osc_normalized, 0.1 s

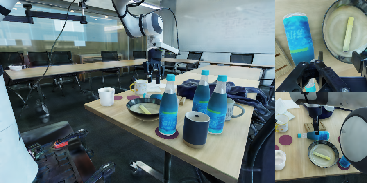R 616 137 149, -25 -28 -93, -97 5 25, 57. Camera 91 -380 325, 60 74 -30, 78 -62 0

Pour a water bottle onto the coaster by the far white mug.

[0.075, -0.007, -0.013, -0.026, -0.010, 0.061, -0.78]
